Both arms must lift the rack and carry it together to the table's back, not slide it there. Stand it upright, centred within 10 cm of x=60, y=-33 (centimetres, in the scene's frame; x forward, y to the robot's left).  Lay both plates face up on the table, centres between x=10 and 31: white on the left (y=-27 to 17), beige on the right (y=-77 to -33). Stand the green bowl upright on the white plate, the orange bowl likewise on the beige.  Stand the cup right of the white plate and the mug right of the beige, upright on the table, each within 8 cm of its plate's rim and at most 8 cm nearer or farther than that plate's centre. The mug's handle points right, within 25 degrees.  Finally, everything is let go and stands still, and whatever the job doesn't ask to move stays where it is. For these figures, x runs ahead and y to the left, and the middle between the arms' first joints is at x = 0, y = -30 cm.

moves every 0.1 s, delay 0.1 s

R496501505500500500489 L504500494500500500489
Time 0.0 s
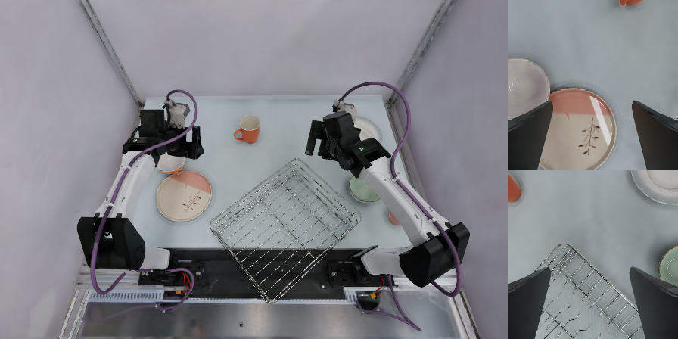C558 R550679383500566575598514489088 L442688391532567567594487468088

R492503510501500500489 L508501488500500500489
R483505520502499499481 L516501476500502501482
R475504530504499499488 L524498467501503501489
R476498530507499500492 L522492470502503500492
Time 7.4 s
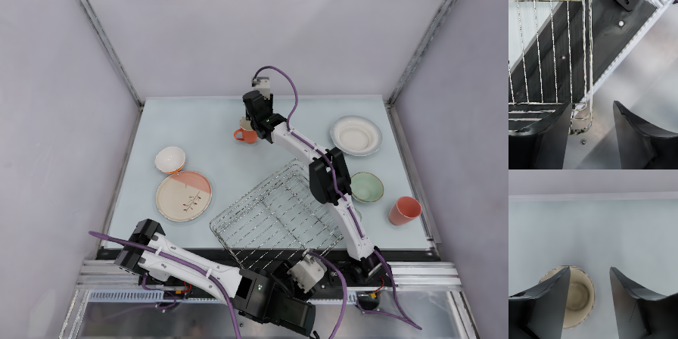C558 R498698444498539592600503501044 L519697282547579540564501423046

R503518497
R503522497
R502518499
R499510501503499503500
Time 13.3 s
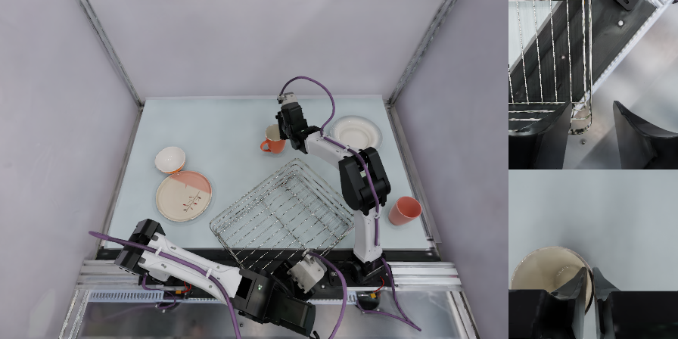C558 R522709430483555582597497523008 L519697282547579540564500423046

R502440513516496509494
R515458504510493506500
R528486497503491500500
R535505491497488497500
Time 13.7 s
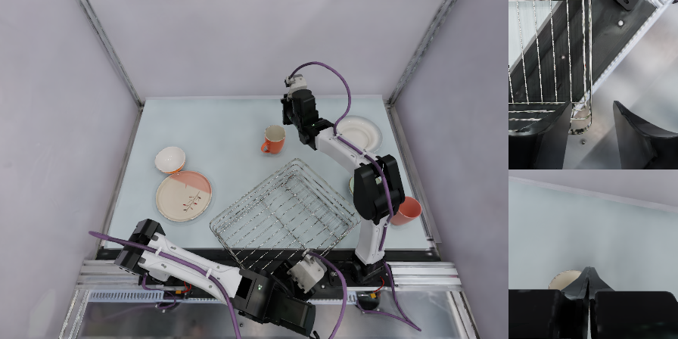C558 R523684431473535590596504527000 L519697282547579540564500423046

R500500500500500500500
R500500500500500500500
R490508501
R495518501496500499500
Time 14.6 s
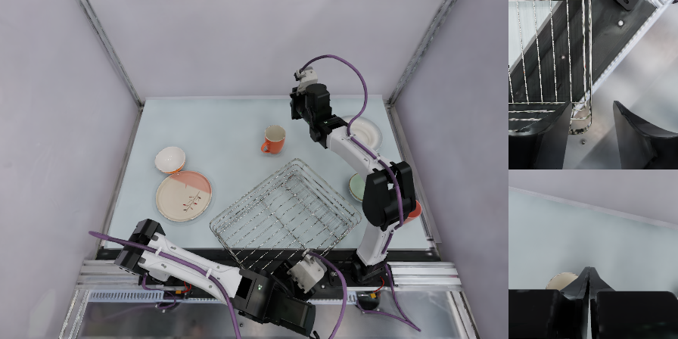C558 R527676430469531590595504531006 L519697282547579540564500423046

R499543500484512498507
R497550499479516498515
R493558499475519497510
R494567497471521496515
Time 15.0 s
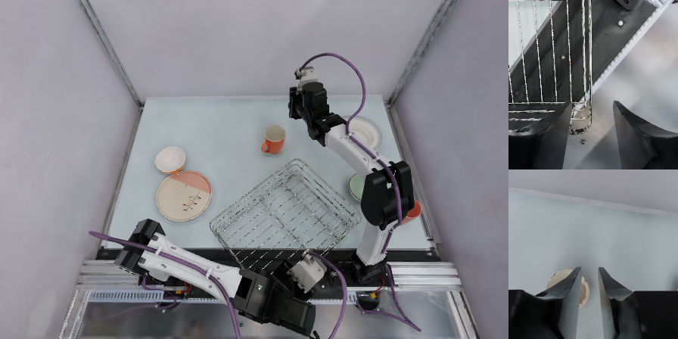C558 R526677430478538590597508521025 L519697282547579540564500423046

R498574495469522495510
R503566493475518494507
R506563491476517494500
R506558490478516494500
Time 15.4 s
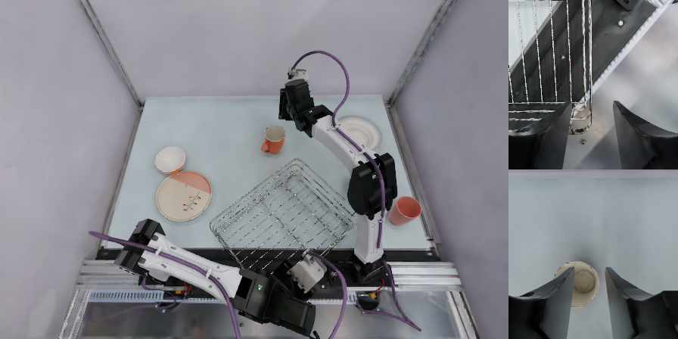C558 R524686430489553584599510506034 L519697282547579540564500423046

R503553493480515494500
R502552493481514494500
R503552492482512493500
R504550492483511493500
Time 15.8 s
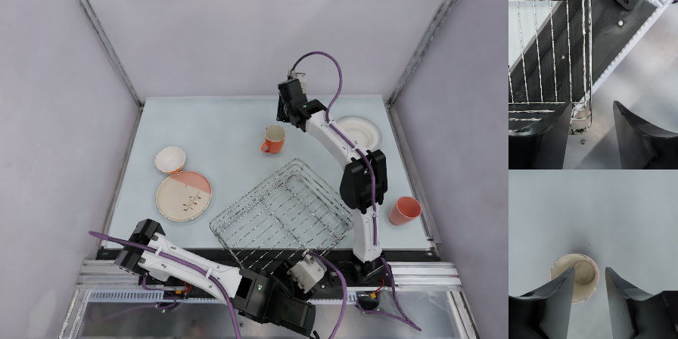C558 R524691429498563578599510494034 L519697282547579540564500423046

R505546493485509493500
R505545493486508493500
R504545494487507493500
R503544495489506493500
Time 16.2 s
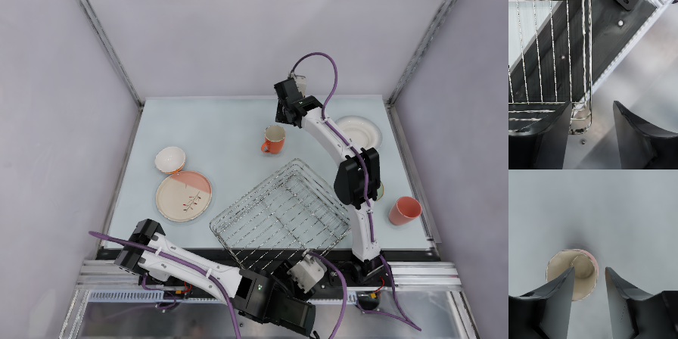C558 R524694429503569572599510487034 L519697282547579540564500423046

R503541495490505493500
R503538495491504493500
R502534496492503493500
R502533497493503493500
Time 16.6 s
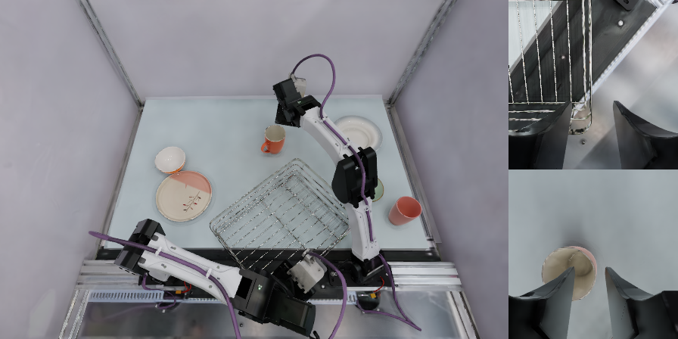C558 R525697428504571570598509485034 L519697282547579540564500423046

R502533497493502493500
R502532497493502494500
R502525497495501495500
R503512498498501497500
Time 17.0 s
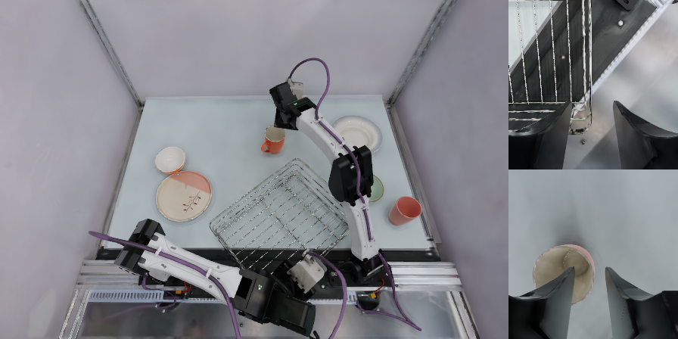C558 R525705427509575565599502483034 L519697282547579540564500423046

R502500500
R501497500
R500497500
R500498500
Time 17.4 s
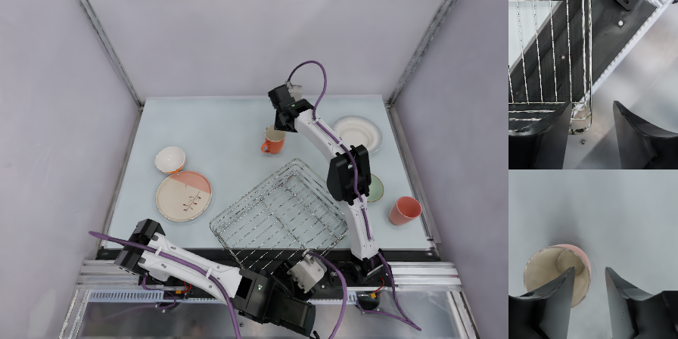C558 R525706427511575565598501482034 L519697282547579540564500423046

R500498500
R499498500
R499497500
R499496500
R499496500
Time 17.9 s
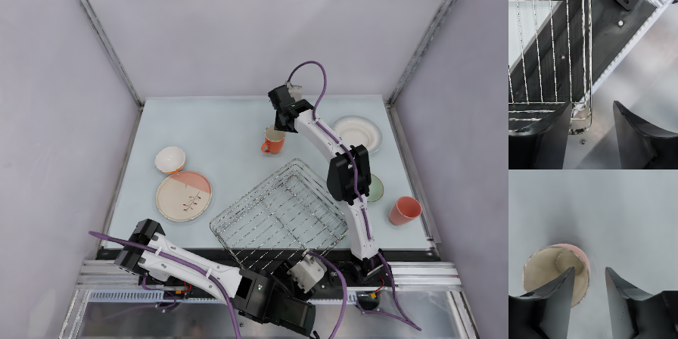C558 R525706427511575565598501482034 L519697282547579540564500423046

R499496500
R499495500
R499495500
R499495500
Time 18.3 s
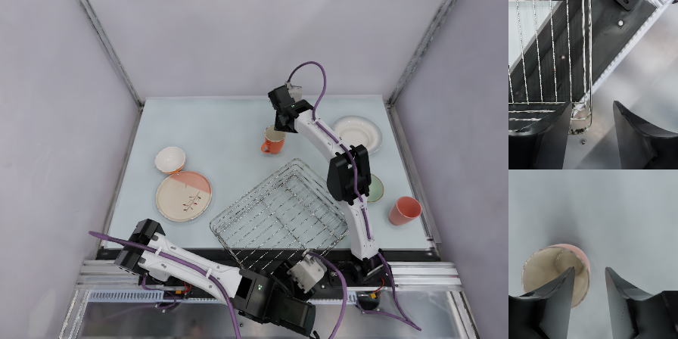C558 R525706427511575565598501482034 L519697282547579540564500423046

R499495500
R500495500
R500495500
R500496500
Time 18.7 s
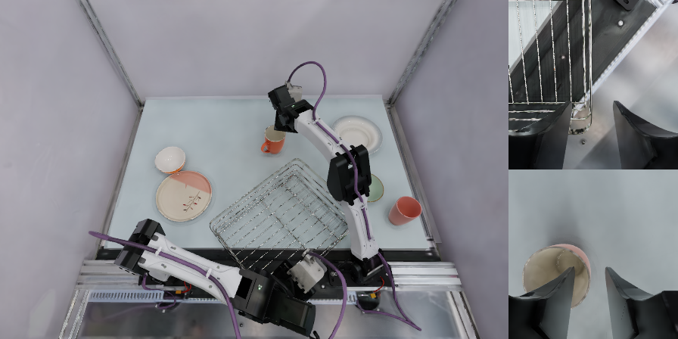C558 R525706427511575565598501482034 L519697282547579540564500423046

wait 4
R499504500
R499507500
R498510500500500501500
R498514499501499501500
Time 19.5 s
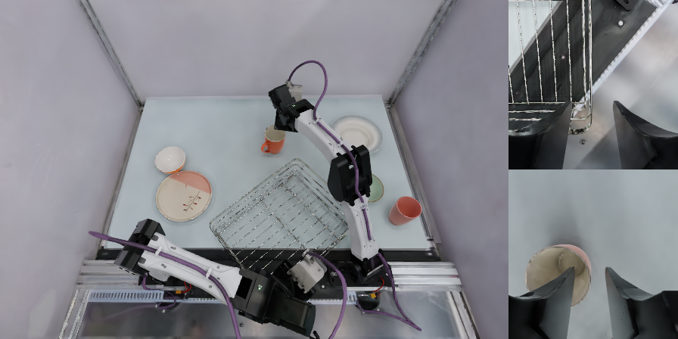C558 R525705427511574566598502482035 L519697282547579540564500423046

R498515499
R497511500503499502500
R495503503504499502500
R494502502504499502500
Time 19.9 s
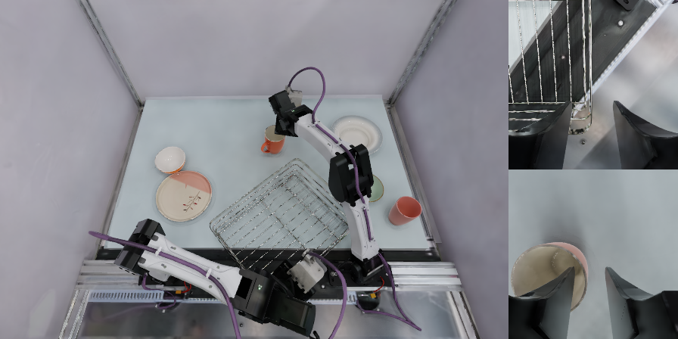C558 R526711426511575565598501482035 L519697282547579540564500423046

R494502503504499502500
R496505501503499501500
R497507501
R498507501
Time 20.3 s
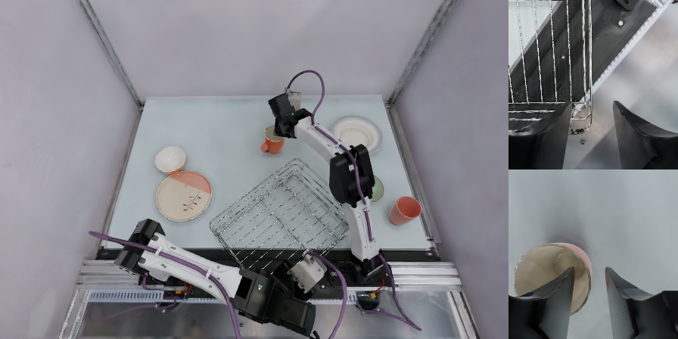C558 R525712426510573567598503483035 L519697282547579540564500423046

R498504501
R498503501
hold
hold
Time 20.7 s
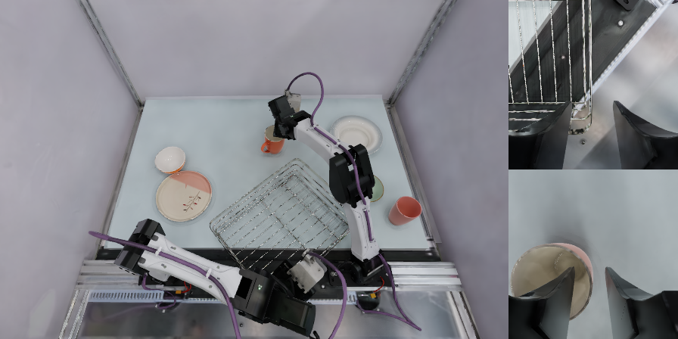C558 R524713426509573568599503483035 L519697282547579540564500423046

hold
hold
hold
hold
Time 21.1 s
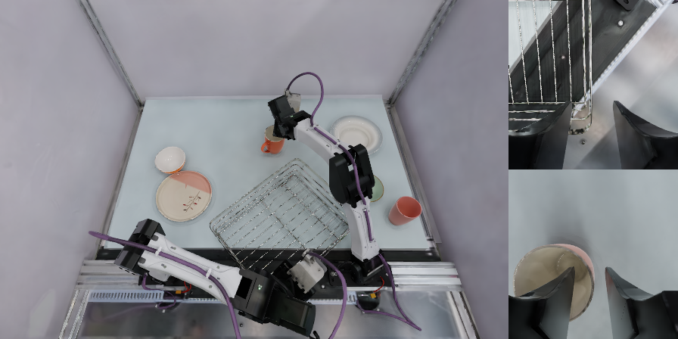C558 R524713427509572569599504483035 L519697282547579540564500423046

hold
hold
hold
hold
R501500500501500500466
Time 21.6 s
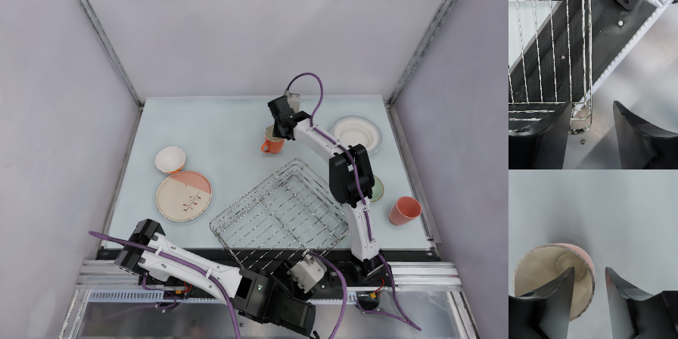C558 R524714426509572568599504483035 L519697282547579540564500423046

R501500500501500500466
R501499500500500500477
R500498501
R500497501
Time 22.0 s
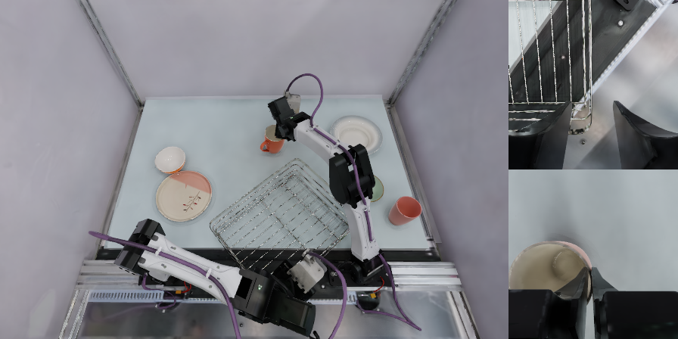C558 R524714426509572569599503484005 L519697282547579540564500423046

R500498501
R500497501
R500498501
R500498501
R500498501
R500497501
R500498501
R499498501
R499497502
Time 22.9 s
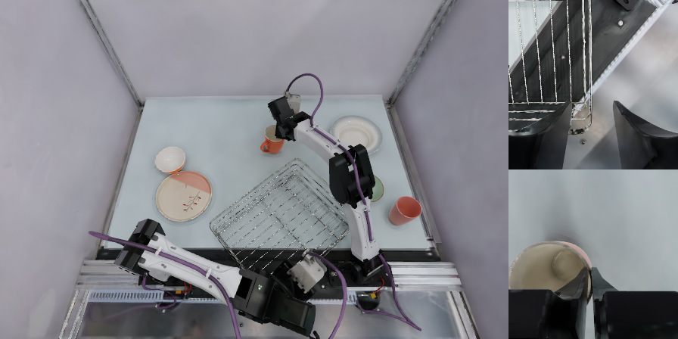C558 R524714426509573568599502484005 L519697282547579540564500423046

R499498503
R499498503
R498497503
R497498503
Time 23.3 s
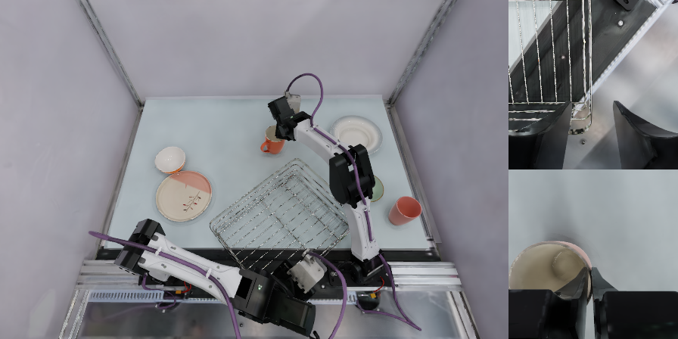C558 R524714425510573568599502484005 L519697282547579540564500423046

R497498503
R498498503
R498499502
R498499502
R498499502
R499493502
R499487502502500501496
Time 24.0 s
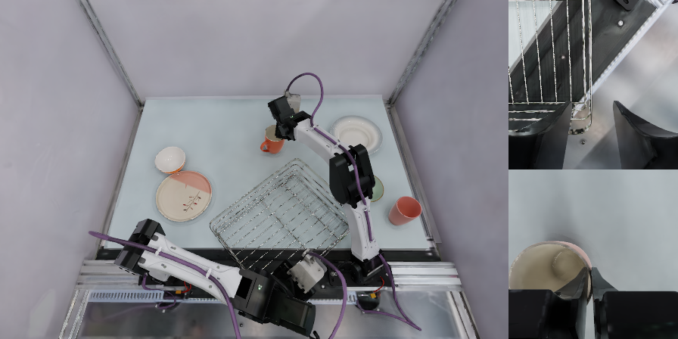C558 R524713426509573568599503484005 L519697282547579540564500423046

R499478502
R501472499
R510472500499497499496
R518476500498494499496
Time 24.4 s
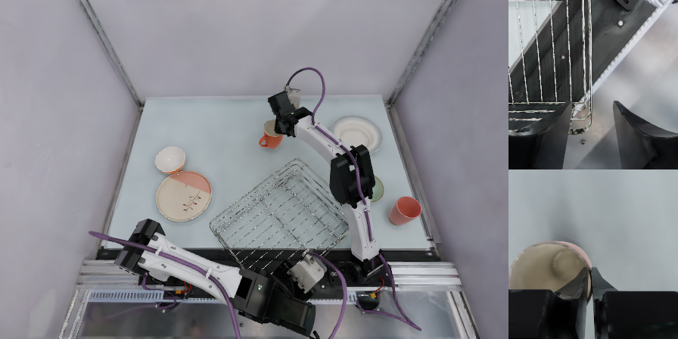C558 R523705428507570571599506484005 L519697282547579540564500423046

R531483502497489497496
R545483504497486496496
R541481504499487497496
R541479501500485497496
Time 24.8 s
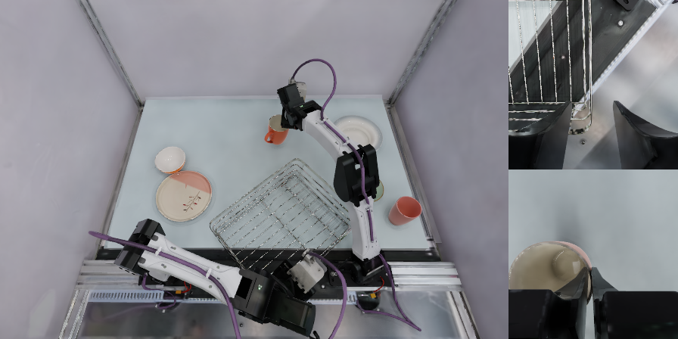C558 R530703431502572570599505491005 L519697282547579540564500423046

R536481499500481498496
R535485498500478498496
R537486495500477498496
R541485492500477498496
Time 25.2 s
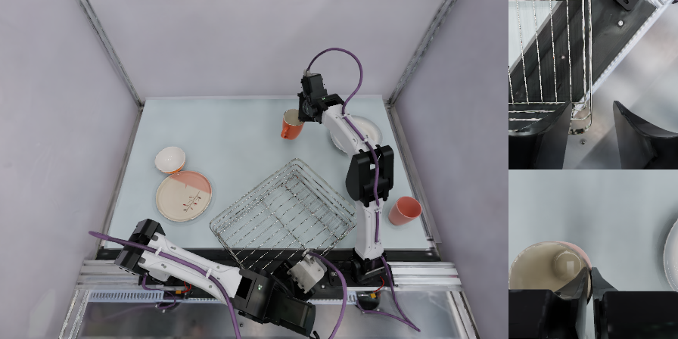C558 R544697433492572569600505506005 L519697282547579540564500423046

R539484489501477498496
R535486482501475499496
R533490475500474499496
R525495473499476499496
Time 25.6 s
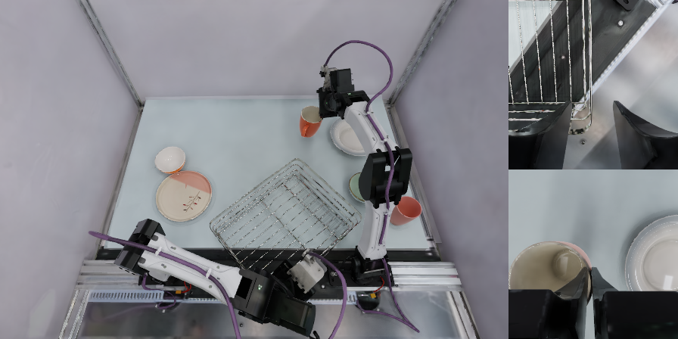C558 R557693433484571569598503519005 L519697282547579540564500423046

R523503469498476499496
R522511464497475499496
R514514465497477500496
R513519462497477500496
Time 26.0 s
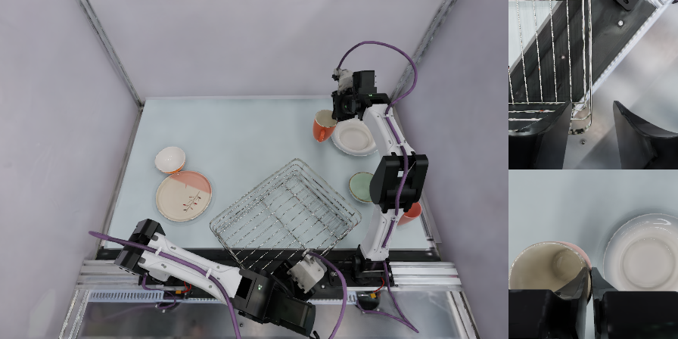C558 R569693426473571565593502538005 L519697282547579540564500423046

R511522461498476501496
R505521463498478502496
R505521466499479502496
R503520470500480502496
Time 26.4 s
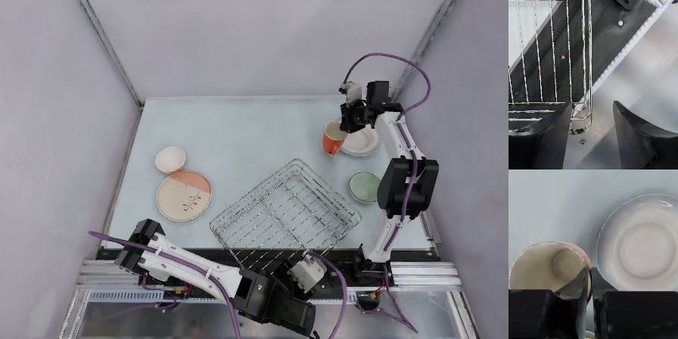C558 R575698418465573559586501551005 L519697282547579540564500423046

R499517473500483503496
R496518478500485503496
R494517483500488504496
R492517485500490504496
